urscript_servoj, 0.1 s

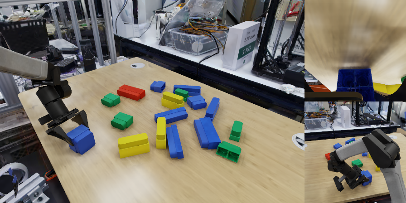R joints 48 115 79 -74 30 -55, 268 126 45, 18 -55 -81, 95 31 0, 60. Camera 224 -397 468, 45 71 -54, 83 -55 -4
servoj([0.8442, 2.0057, 1.3854, -1.2988, 0.5302, -0.9519])
rq_move(47)

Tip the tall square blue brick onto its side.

servoj([0.8421, 2.0015, 1.3847, -1.2977, 0.5105, -0.9581])
rq_move(87)
